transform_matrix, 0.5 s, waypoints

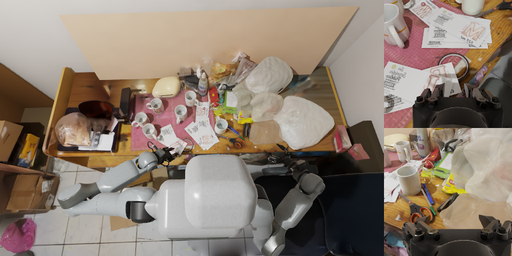R 300 -448 176, 74 32 -59, 41 -91 2, 89. L 311 135 103, 41 -43 -81, -75 -66 -3, 40. Camera 14 16 1320, 35 1 -94, -2 -100 -2
right matrix: 0.529 0.411 0.743 0.300 0.252 -0.912 0.325 -0.448 0.811 0.015 -0.585 0.176; gripper: 0.089
left matrix: 0.522 -0.750 0.407 0.311 -0.615 -0.661 -0.429 0.135 0.591 -0.026 -0.806 0.103; gripper: 0.040

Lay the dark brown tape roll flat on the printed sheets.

left matrix: 0.454 -0.853 0.258 0.327 -0.737 -0.522 -0.430 0.060 0.501 0.005 -0.865 0.036; gripper: 0.031
